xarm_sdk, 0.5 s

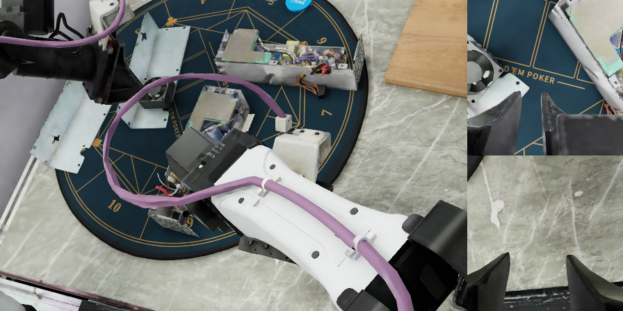R 191 -46 69, 26 -9 -96, -15 -99 5, 46. L 418 237 112, 39 -56 -73, -71 -69 14, 18. Camera 5 -206 701, 42 36 -83, 19 -93 -31
right.set_servo_cartesian([191.4, -46.0, 69.4, 176.9, -15.6, -8.0])
right.set_gripper_position(445)
left.set_servo_cartesian([418.4, 237.1, 111.6, 169.1, -42.0, -38.8])
left.set_gripper_position(180)

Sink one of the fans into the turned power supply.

right.set_servo_cartesian([237.3, -175.1, 73.4, 180.0, -15.9, -21.0])
right.set_gripper_position(222)
left.set_servo_cartesian([466.4, 330.0, 112.9, 175.0, -34.3, -14.1])
left.set_gripper_position(316)
